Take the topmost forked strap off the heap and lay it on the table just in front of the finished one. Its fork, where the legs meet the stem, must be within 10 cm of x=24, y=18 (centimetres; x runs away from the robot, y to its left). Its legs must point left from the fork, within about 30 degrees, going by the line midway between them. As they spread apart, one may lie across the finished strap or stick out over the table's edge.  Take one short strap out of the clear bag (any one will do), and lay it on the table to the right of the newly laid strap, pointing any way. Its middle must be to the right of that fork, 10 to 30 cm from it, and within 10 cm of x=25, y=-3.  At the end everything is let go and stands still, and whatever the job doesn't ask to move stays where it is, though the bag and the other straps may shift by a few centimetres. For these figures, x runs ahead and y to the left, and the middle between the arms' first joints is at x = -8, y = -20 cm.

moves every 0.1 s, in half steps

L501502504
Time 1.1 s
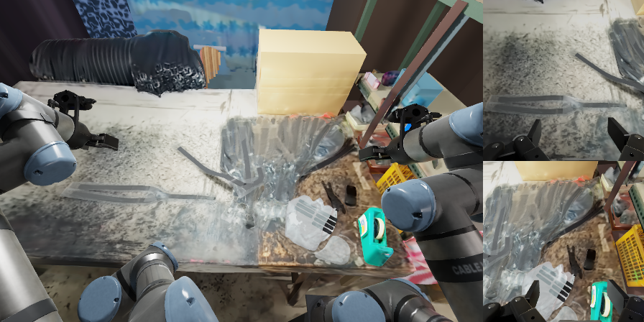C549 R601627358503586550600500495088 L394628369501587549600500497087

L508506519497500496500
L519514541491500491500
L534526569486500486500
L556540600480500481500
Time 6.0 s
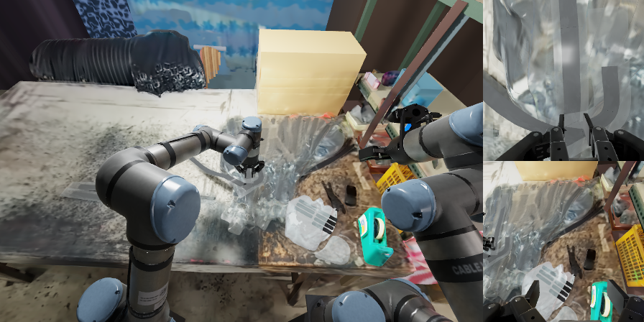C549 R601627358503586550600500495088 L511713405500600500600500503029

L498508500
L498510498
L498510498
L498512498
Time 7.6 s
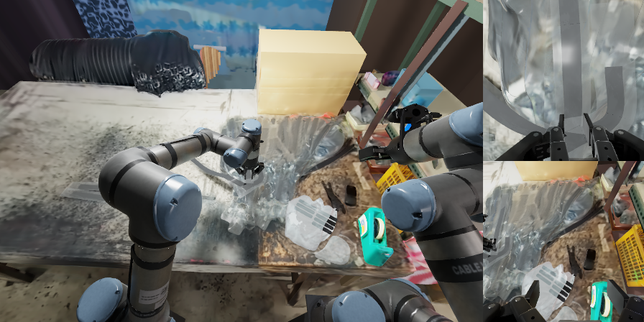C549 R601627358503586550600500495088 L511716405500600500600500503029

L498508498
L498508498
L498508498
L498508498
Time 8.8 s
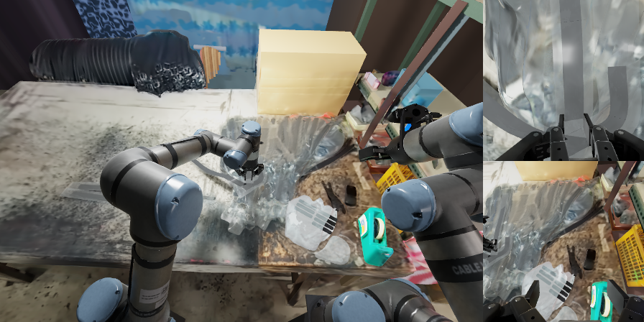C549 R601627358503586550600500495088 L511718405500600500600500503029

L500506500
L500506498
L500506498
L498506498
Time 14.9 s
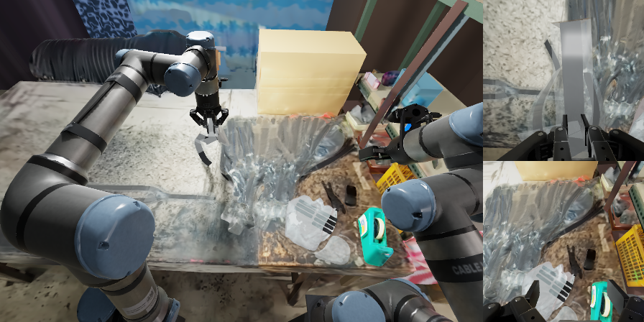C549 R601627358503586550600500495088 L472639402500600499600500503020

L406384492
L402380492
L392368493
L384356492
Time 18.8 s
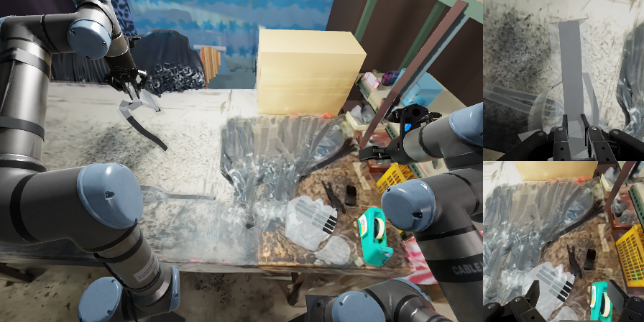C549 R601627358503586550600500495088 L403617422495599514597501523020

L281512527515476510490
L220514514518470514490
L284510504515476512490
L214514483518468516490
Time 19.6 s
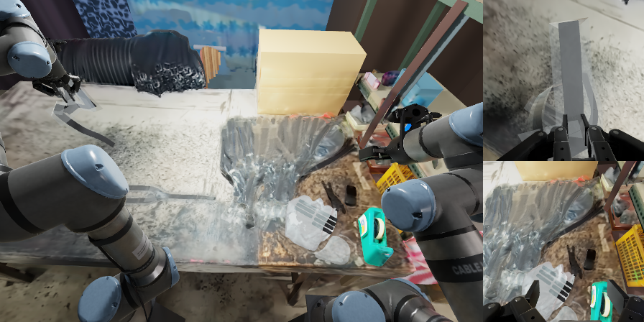C549 R601627358503586550600500495088 L342620421480595524589507545020

L277508428510474517490
L218508383511466522490
L284506403508474517490
L234508354507466523490
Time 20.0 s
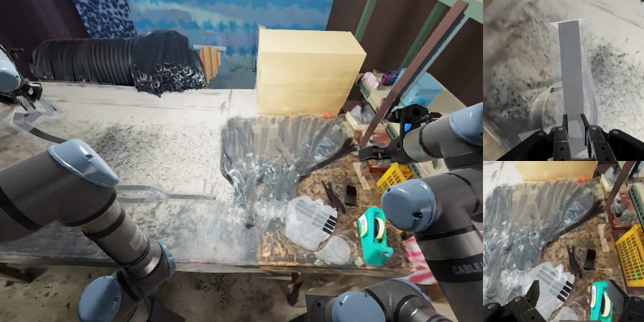C549 R601627358503586550600500495088 L311621410469592525582512556020

L299504383506474519490
L257506331505468523490
L317504365504476519490
L283504316501470522490
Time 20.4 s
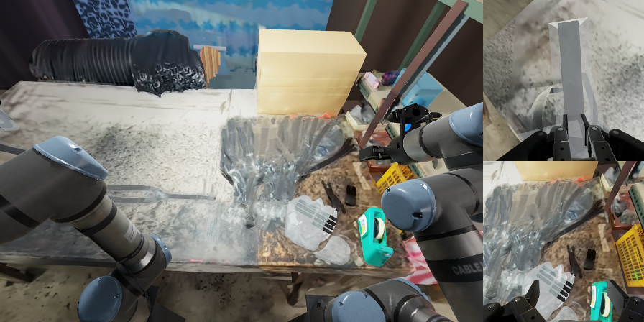C549 R601627358503586550600500495088 L284622394459588523573517566020

L338502355500476518490
L314502308499470522490
L363500350500478516490
L344500310498472520490
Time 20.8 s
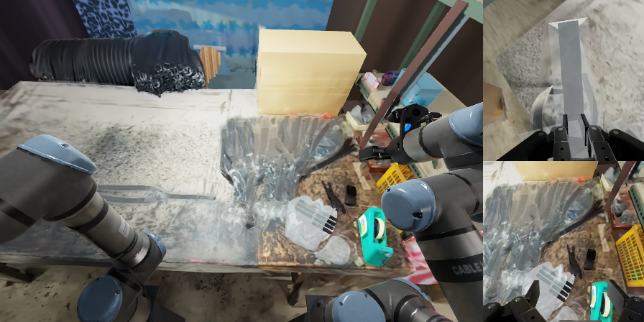C549 R601627358503586550600500495088 L263623374450584518564523574020

L342500281497470522490
L375500319496476518490
L381500306496474518490
L398500314496476518490
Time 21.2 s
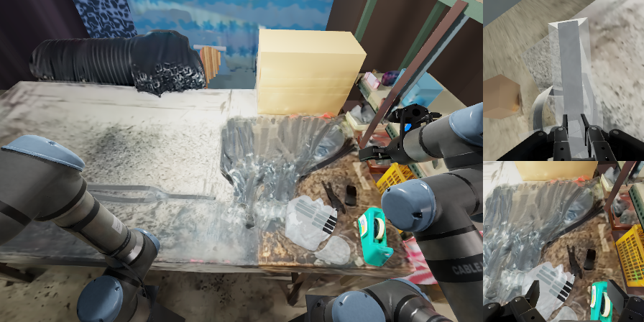C549 R601627358503586550600500495088 L246623351442580511553528580020

L412498328496478516490
L432498361496482514490
L457498404497488508490
L477498443497492506490
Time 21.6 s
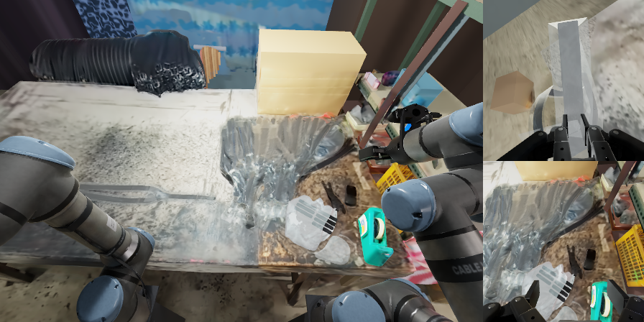C549 R601627358503586550600500495088 L237623333437577505545532583020

L490498471
L496498485
L499498492
L500498496
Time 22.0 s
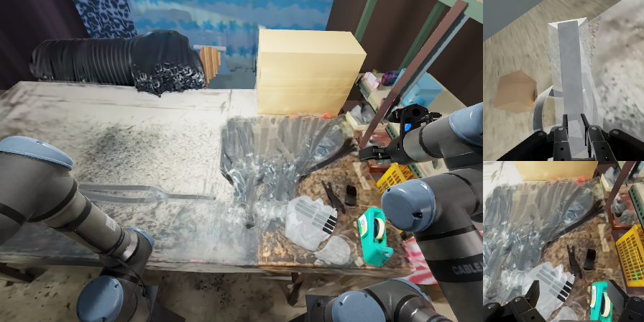C549 R601627358503586550600500495088 L236623331436577503544533584020

hold
hold
hold
L509508511502502498490
L529536542505502495490
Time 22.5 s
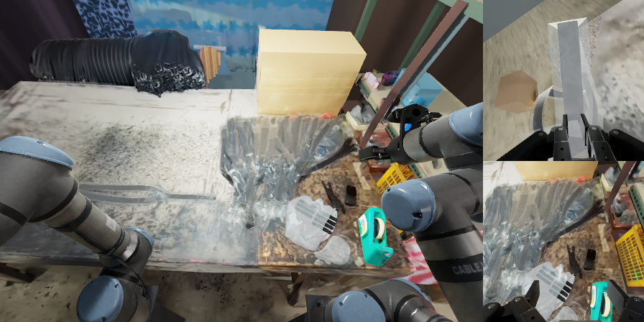C549 R601627358503586550600500495088 L236623331436577503544533584020

L564576586508504487490
L612626637513506477490
L667674680516508470490
L647650651513506473490
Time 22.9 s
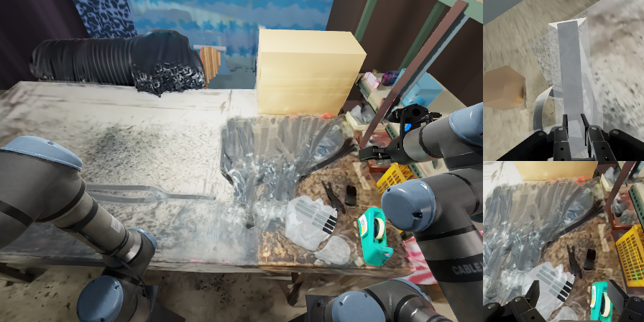C549 R601627358503586550600500495088 L248636345442581508548526584020

L695680669514508467490
L652636623511506475490
L710674641510506467490
L666634605507504475490
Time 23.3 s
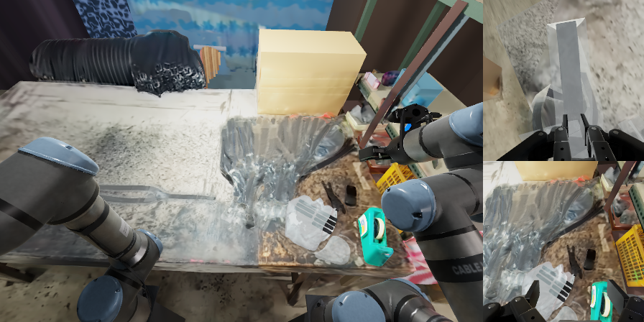C549 R601627358503586550600500495088 L269655362452587514553515584020

L737676620506504466490
L689636588505504474490
L761678591502504466490
L706638564501502474490
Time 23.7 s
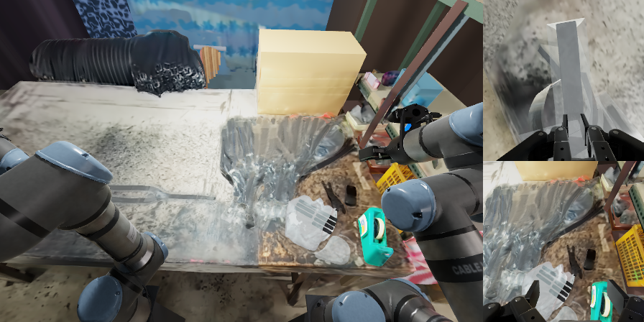C549 R601627358503586550600500495088 L294674374464592517555507583020

L775674556498502466490
L715634537497502473490
L780668520494502467490
L717626509495502475490
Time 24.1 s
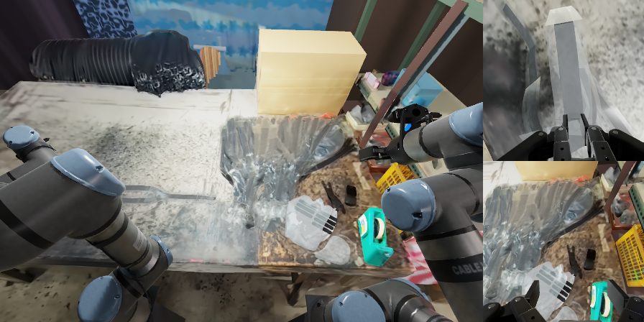C549 R601627358503586550600500495088 L323692380475596516556501583020

L772654483490500471490
L710616479491500477490
L754638453487500474490
L693604457490500481490
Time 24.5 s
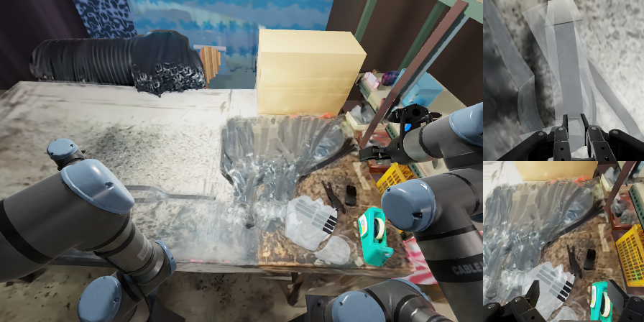C549 R601627358503586550600500495088 L352708378486598512557498582020

L726618429487500478490
L737622406483500478490
L691598419486500482490
L687594406484500482490
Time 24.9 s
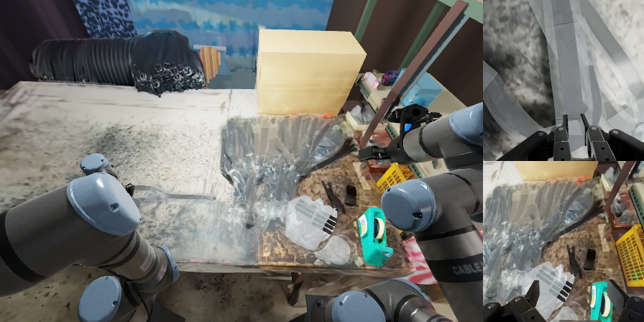C549 R601627358503586550600500495088 L378722369494600506556498583020

L658580409486500486490
L627564421487500488490
L588544442491500493490
L553528464495500495490
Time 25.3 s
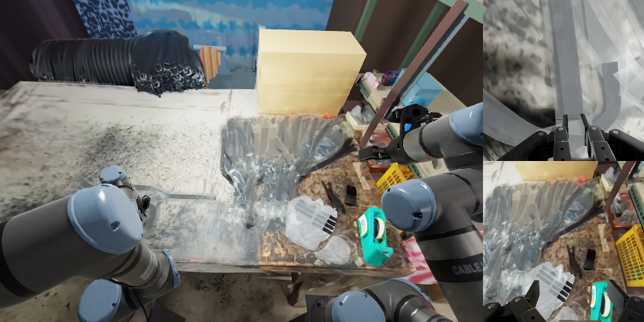C549 R601627358503586550600500495088 L394730359499600501556500583020

L528514481
L515508490
L509504495
L504502497
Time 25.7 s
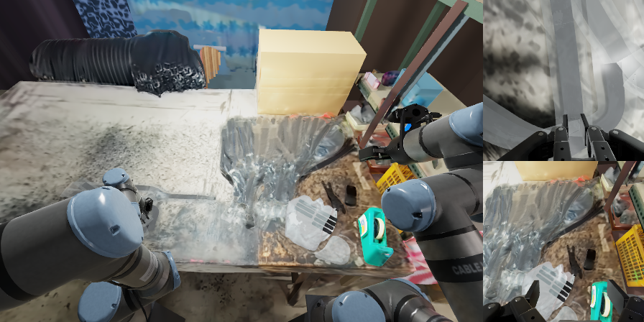C549 R601627358503586550600500495088 L396731357500600500556500583020

hold
hold
hold
L500500500500500500516
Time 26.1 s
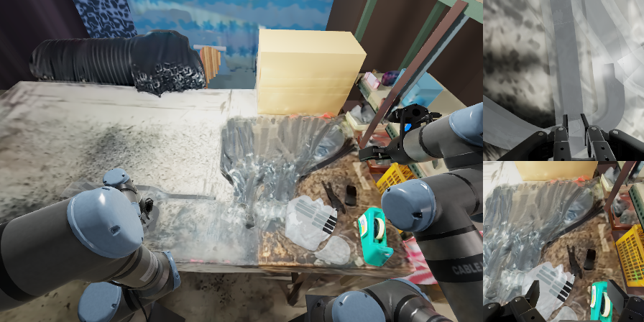C549 R601627358503586550600500495088 L397731357500600500556500583020

L500500502500500500516
L500500502500500500516
L500500502500500500516
L500500502500500500510
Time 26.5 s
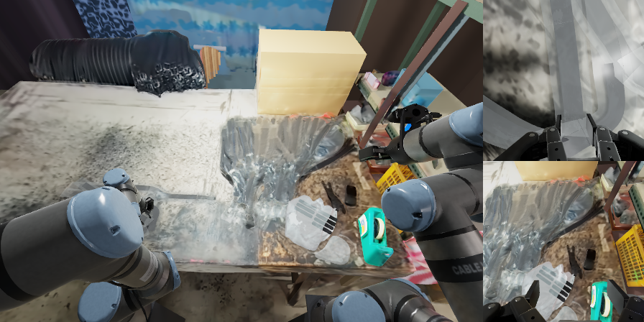C549 R601627358503586550600500495088 L397731357500600500556500583036

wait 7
L500488500
L500476500
L500436498
L500402500
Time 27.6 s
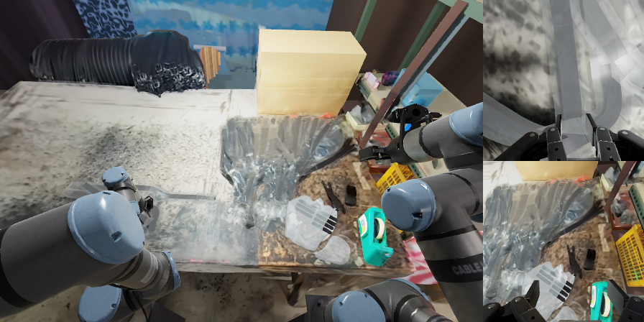C549 R601627358503586550600500495088 L397728358500600500556500583036

L500372498
L500354498
L500344498
L500338498
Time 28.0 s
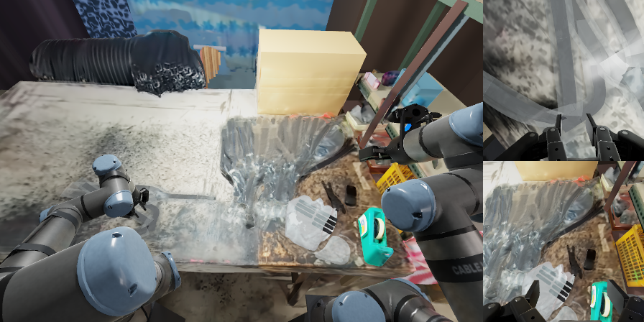C549 R601627358503586550600500495088 L396712358500600500556500583036

L500376498
L500414496
L500450496
L500476498
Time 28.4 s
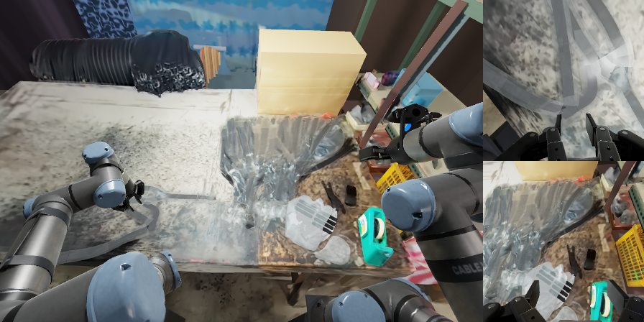C549 R601627358503586550600500495088 L397700358500600500556500583036

L500488498
L500494500
hold
hold
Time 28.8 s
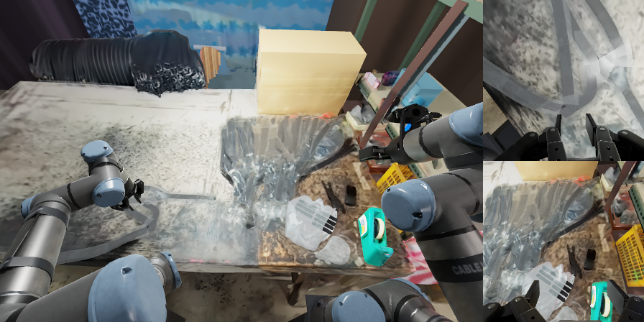C549 R601627358503586550600500495088 L397699357500600500556500583036

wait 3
R500506504498498498500
R499524512497494496500
R497550524491484491500
R496586536484476486500
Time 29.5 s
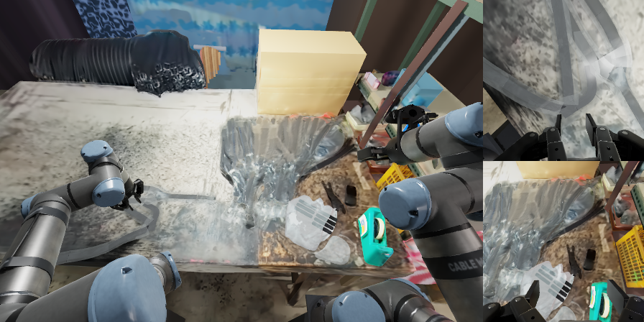C549 R601629359503587549600498497088 L396698358500600500556500583036

R496620546478464481500
R498654552473454476500
R502686553467446474500
R506712547463438475500
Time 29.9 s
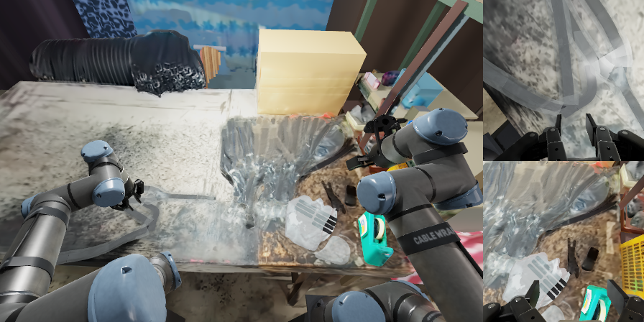C549 R601646365504592540598489516088 L397699358500600500556500583036

R512732536459432475500
R516744520458428479500
R518748502458426483500
R522746485457426487500
